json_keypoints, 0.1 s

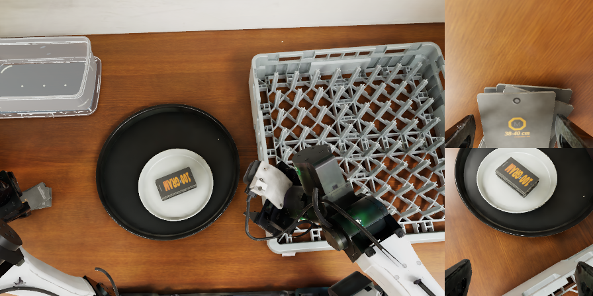R 201 -69 192, 30 60 -74, 89 -45 0, 78. L 248 498 20, 0 -1 -100, 84 55 -1, 60. Camera 23 -7 900, 37 1 -93, -3 -100 -2
{"right": {"points": [164.9, -140.9, 281.1, 157.6, -46.4, 192.7, 245.0, -91.0, 192.3]}, "left": {"points": [247.8, 499.0, 139.7, 281.1, 519.9, 19.4, 213.9, 475.8, 20.0]}}

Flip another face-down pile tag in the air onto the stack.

{"right": {"points": [164.9, -140.8, 281.0, 157.7, -46.4, 192.5, 245.0, -90.9, 192.1]}, "left": {"points": [248.3, 500.6, 138.8, 281.4, 521.7, 18.6, 214.9, 477.3, 19.0]}}
